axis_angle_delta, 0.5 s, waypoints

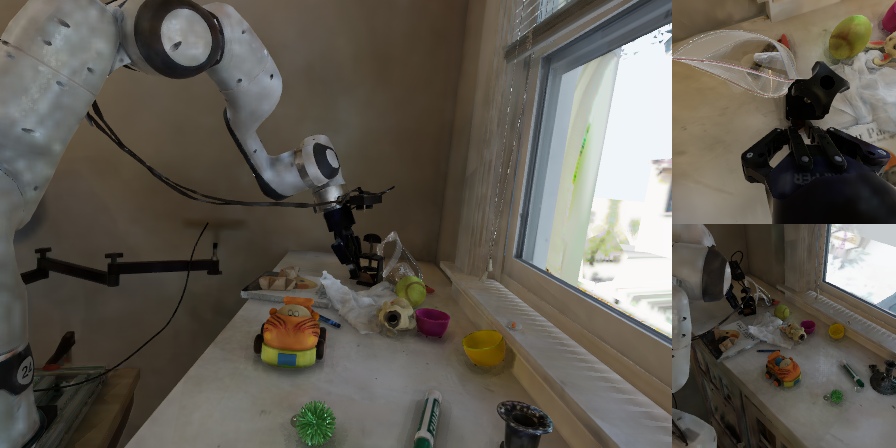R 609 306 23, 34 -26 -91, -60 -80 0, 20. Camera 329 -562 266, 24 96 -14, 97 -23 8

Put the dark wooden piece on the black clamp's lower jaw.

position: 0.8 -0.9 0.0; rotation: -0.01 0.01 1.00 1.5; gripper: 0.0
